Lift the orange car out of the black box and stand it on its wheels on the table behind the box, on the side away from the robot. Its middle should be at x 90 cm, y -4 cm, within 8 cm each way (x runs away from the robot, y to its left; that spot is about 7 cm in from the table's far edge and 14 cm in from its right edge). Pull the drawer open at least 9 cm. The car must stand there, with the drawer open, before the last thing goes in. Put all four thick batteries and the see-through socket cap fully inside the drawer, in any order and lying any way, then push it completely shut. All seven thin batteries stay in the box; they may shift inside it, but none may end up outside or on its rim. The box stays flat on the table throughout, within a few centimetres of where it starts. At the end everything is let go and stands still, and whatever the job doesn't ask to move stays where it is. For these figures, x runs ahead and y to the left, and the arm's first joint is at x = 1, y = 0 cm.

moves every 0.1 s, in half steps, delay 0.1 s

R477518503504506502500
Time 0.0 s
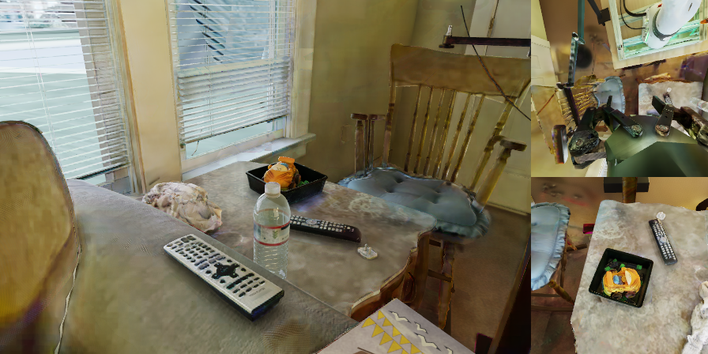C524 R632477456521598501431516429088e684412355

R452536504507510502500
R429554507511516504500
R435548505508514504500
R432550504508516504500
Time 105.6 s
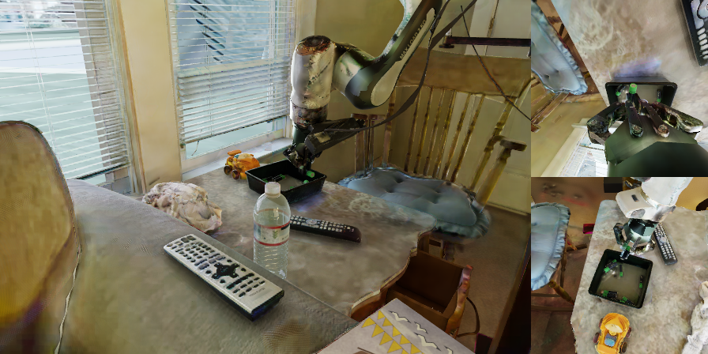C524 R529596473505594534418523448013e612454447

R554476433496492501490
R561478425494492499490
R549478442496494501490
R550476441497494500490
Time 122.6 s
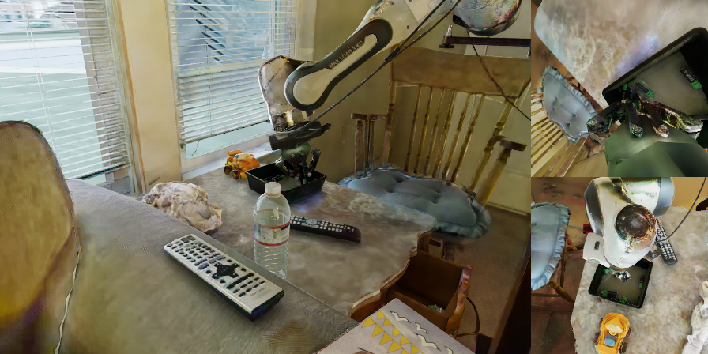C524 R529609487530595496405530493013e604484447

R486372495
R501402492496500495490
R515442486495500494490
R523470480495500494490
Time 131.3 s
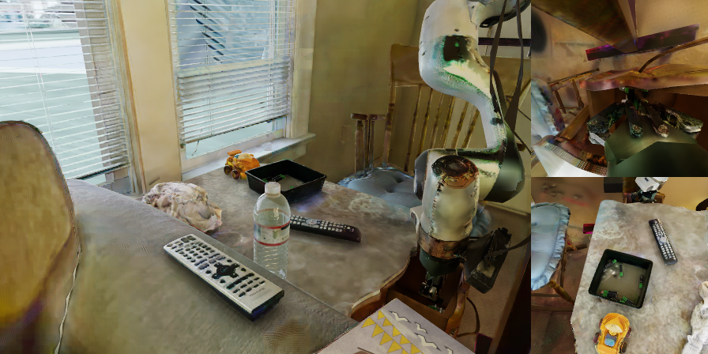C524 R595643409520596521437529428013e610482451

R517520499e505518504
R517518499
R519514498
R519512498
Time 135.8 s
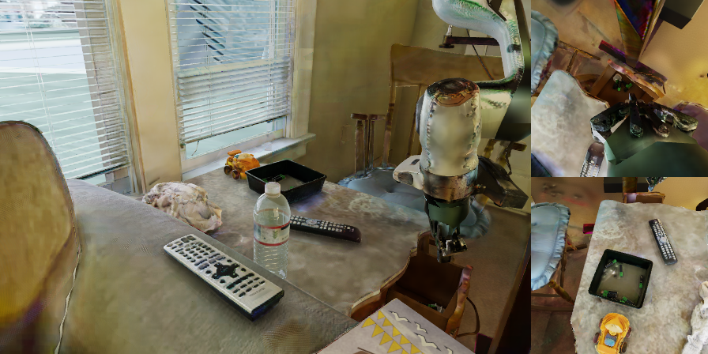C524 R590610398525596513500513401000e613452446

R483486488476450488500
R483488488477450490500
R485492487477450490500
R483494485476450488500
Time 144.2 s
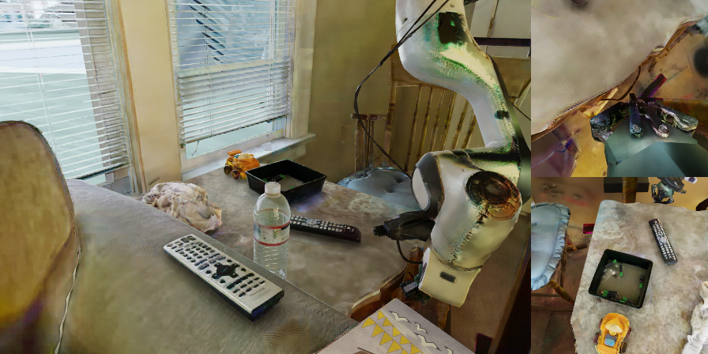C524 R581633396506589544596482522000e587473428

R489498506
R489498506
R489498506
R489498506
R489498506
R489498506
R501494494
R514492482
R515460481
R519430483
R522390486
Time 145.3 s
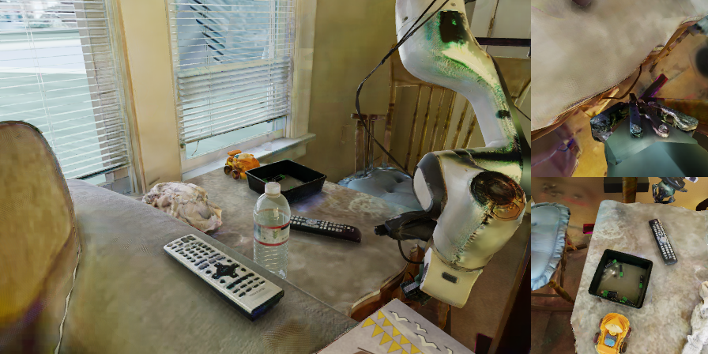C524 R579631395503589545596485523000e587469427

R533362490
R544340494498504491540
R550328499498504491540
R554370501497502490540
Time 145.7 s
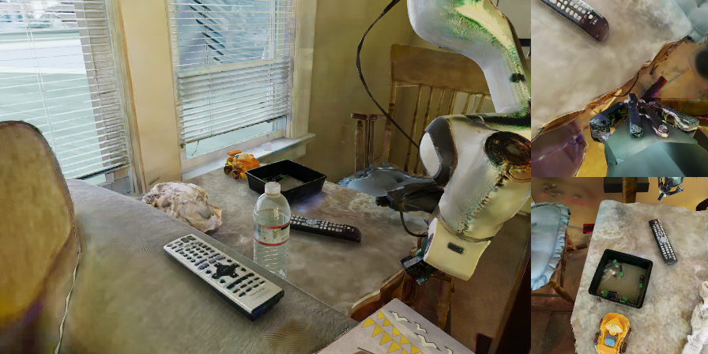C524 R577615393501589546597487522008e590456425

R555420503496500488540
R556464500493500488540
R552490492492502486540
R549502488490504487540
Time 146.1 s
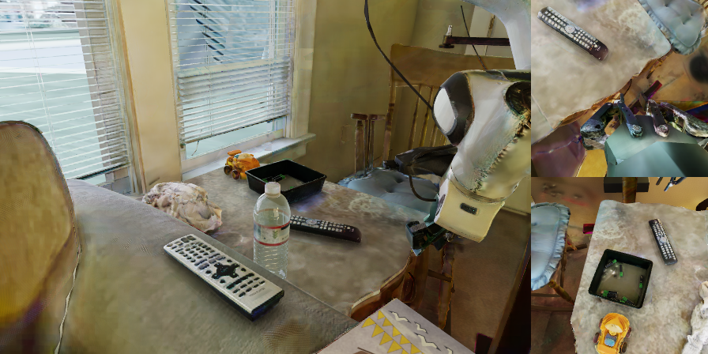C524 R578601395500588548597488523050e596442423

R546504485490504487538
R536504487491504489529
R523502490494502492519
R509504493496502495510
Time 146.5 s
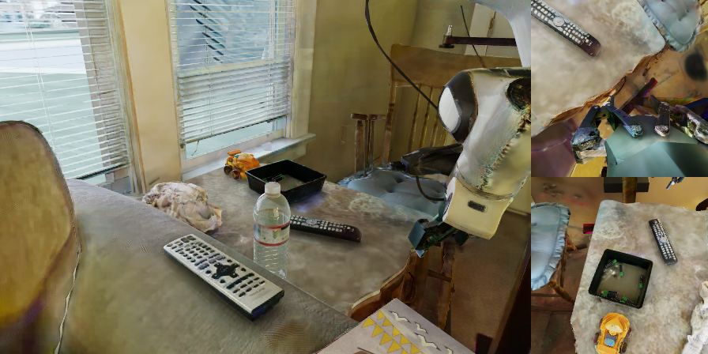C524 R583601394504589545596484522083e597441424

R502504493
R499504496
R498504497
R496504498
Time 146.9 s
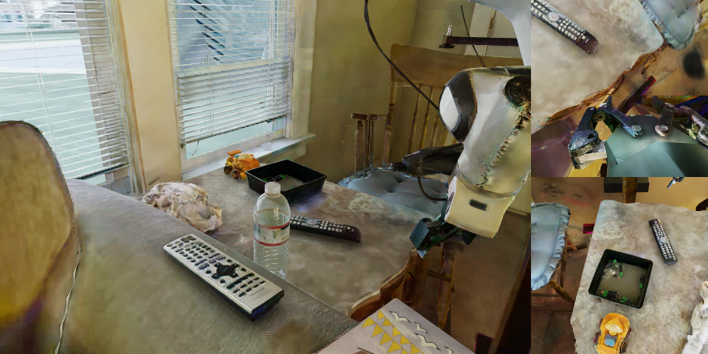C524 R584601393506590544596483521088e598442426

R496502501
R496502501
R496502501
R497502502
hold
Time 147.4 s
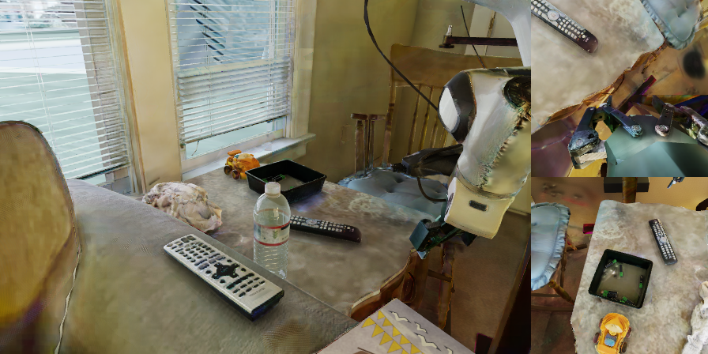C524 R583601393506590544596483521088e598442426

hold
hold
hold
hold
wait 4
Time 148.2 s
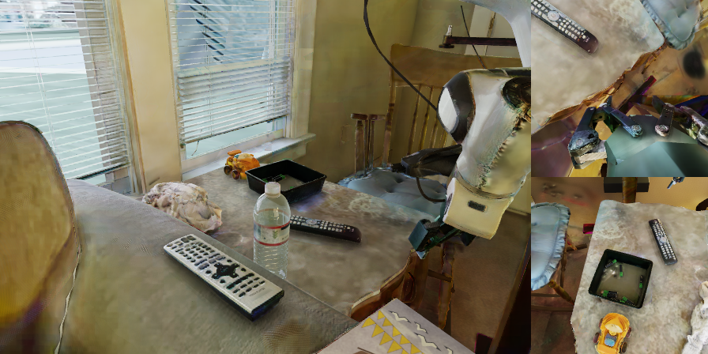C524 R583601393506590544596483521088e598442426

hold
hold
hold
hold
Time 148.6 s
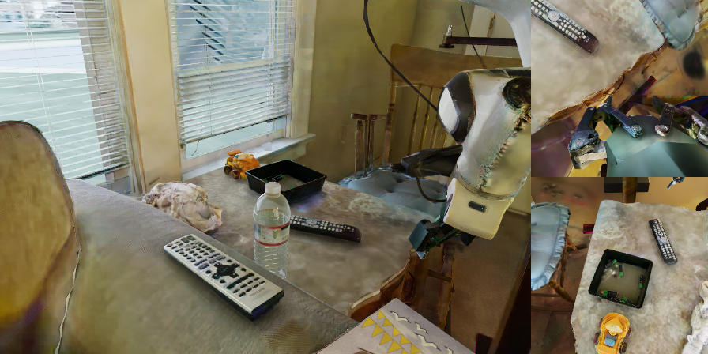C524 R583601393506589544596483521088e598442426

hold
hold
hold
hold
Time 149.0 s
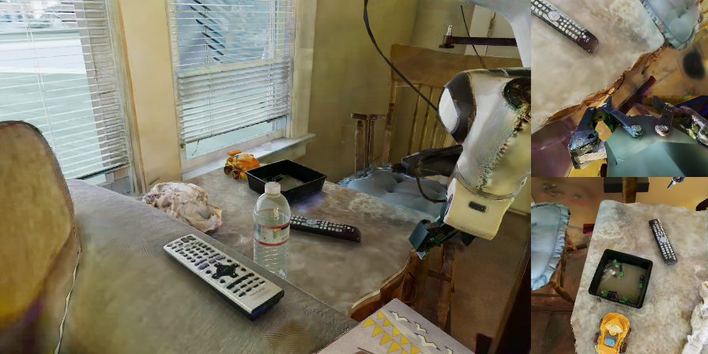C524 R583601393506589544596483521088e598442426

done
